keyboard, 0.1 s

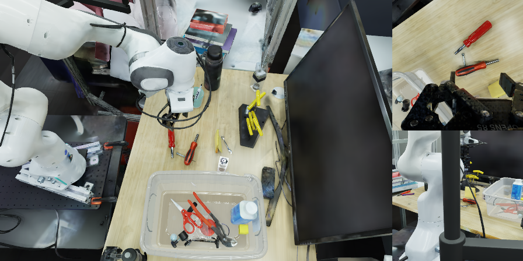R -66 763 480, -9 99 -5, 61 9 79, 75. Camera 977, 0 86 50, 100 0 0

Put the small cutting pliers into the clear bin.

> a1 f2 w27 i1 q1 x1
